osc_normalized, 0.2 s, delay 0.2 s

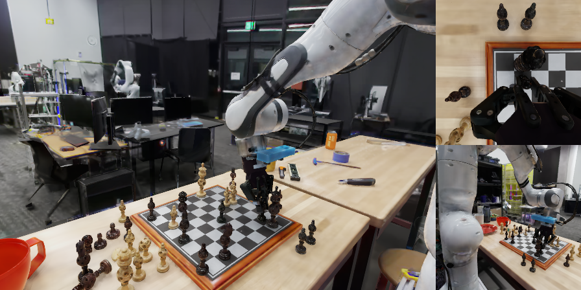R 423 -74 63, -34 0 -94, 1 100 0, 21. Camera 50 477 420, 70 -67 -25, -68 -73 4

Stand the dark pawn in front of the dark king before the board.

[0.065, 0.018, 0.270, 0.000, 0.000, 0.000, 1.00]
